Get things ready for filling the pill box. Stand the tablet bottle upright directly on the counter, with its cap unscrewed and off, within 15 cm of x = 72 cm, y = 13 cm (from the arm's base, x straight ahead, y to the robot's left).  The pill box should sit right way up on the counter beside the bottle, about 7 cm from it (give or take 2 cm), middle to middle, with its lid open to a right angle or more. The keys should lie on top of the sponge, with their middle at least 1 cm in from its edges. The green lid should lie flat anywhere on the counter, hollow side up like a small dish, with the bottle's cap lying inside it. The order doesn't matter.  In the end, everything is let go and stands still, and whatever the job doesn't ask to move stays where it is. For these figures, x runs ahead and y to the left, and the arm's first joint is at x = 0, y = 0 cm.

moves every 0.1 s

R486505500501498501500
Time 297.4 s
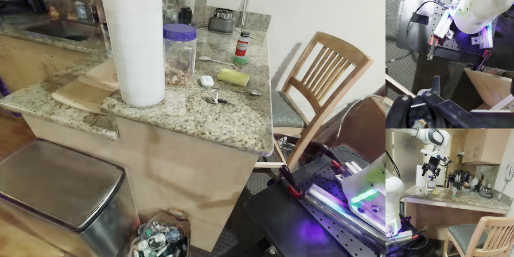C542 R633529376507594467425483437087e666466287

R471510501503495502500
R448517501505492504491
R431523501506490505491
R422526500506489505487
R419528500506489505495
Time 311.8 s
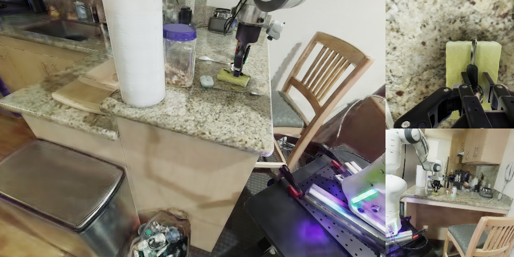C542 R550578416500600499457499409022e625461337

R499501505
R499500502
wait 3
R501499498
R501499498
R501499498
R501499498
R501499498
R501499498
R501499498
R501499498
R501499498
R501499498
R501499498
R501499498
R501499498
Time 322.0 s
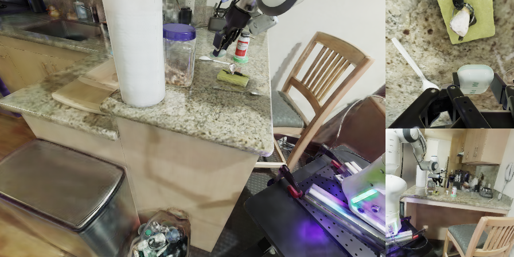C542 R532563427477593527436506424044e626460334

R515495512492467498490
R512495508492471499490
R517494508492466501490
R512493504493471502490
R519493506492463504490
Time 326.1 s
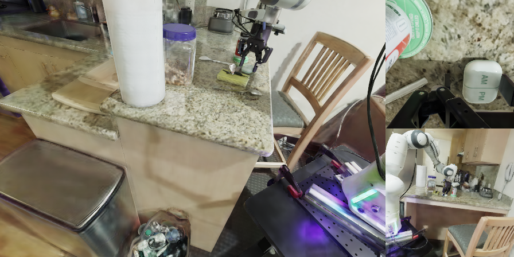C542 R566583439489599488567499425064e624466351

R508488489521502476500
R508489490522502477500
R508489491522501477500
R508489491522501477500
R508488492522501477500
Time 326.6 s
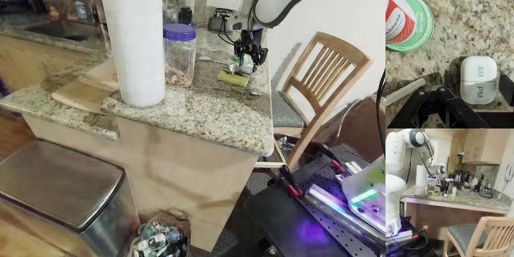C542 R567582439524595520567499426064e620464345

R509488492522502477500
R510488494522502476500
R509490496518503479500
R507492497515503483500
R506492500511503489500
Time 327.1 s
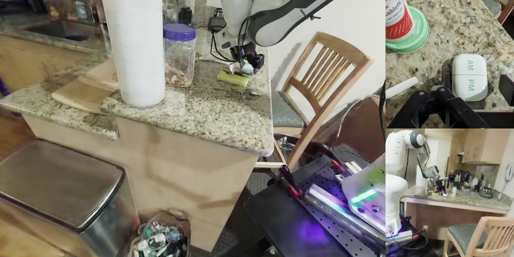C542 R568581436546579540567499426064e615465343

R505492503508503492500
R505490504505502495500
R505489503504502497500
R504489502503502498500
R504489501503502498500
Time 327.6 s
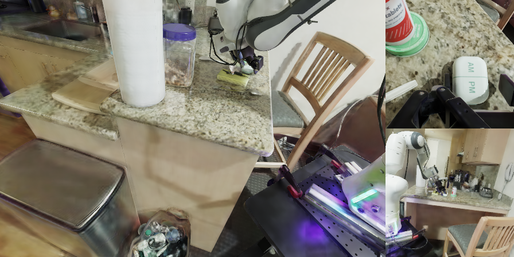C542 R569581437550576543566499425064e614466344

R503490500503502499500
R502493499
R502495498
R502497498
R502498498
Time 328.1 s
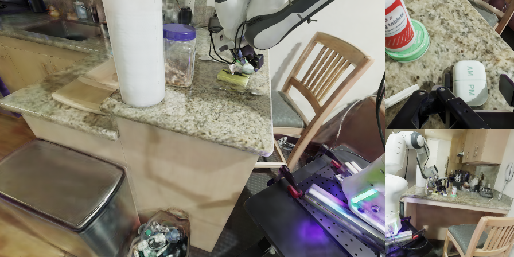C542 R569579438551574544565500424064e613466343

R502499498
R502500498
R502501498
R502501498
R501501498
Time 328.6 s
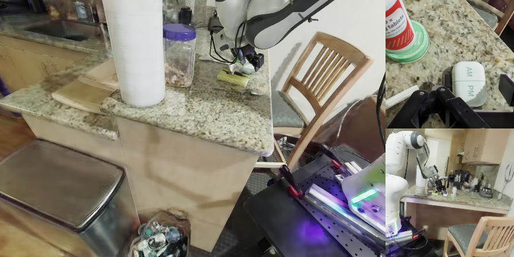C542 R569579438551574544565500424064e614466343

hold
hold
R500500500499499500473
R499500500499499500473
R499500500499499500475
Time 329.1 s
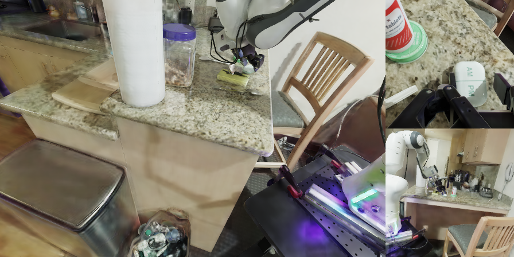C542 R570579437551574544565500424047e614466343

R499501500499499500485
R499501500499499500494
R499501500499499500495
R499501500499499500495
R499500500497499503490
R500498501494500507490
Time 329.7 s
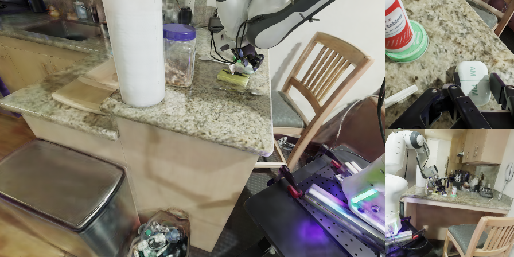C542 R569579437550575544566500425042e615465343

R501496501488500514490
R503494501483501519490
R505493502480501525490
R505491503478501528490
R505492503477500529490
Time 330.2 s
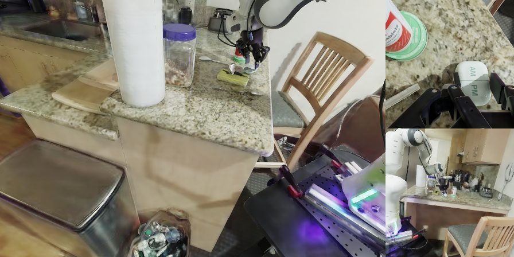C542 R570577438530593524565498424042e622463342

R505492503477500530490
R503493504477500530490
R502494505477500530490
R501494507477500530490
R500494508476499529490
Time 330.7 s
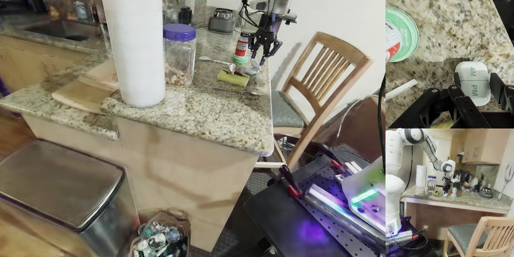C542 R574574438493600493565499424042e628462344

R498496510476499529490
R497499513476499530490
R496502516475499530490
R496503518475499530490
R496504519475499530490
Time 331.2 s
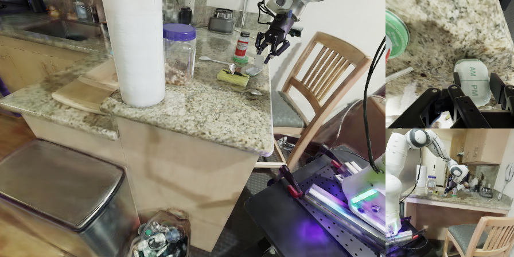C542 R577572438459584464565499424042e631467355

R496505520475499531490
R496505520477499529490
R496505520480499526490
R494504518484499521490
R493502516488499517490
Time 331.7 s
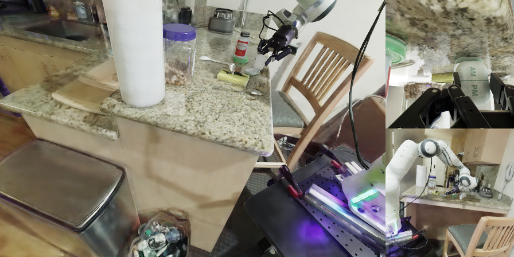C542 R579574440438557446565498424042e633478373

R492500514492499512490
R492499512496499508490
R493498511498499505490
R494498509499499504490
R495498508498500504490
